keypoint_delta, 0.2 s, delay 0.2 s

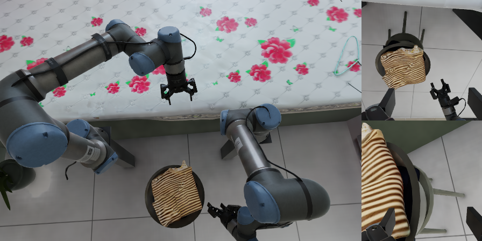R 175 1315 -61, -41 75 53, 86 51 -6, 87. L -11 867 375, 11 91 -39, 98 -5 17, 88. Camera 1106, -1 95 32, 100 1 0

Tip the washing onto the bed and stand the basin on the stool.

R500500500496498500504502500 L507510489497502501496499503
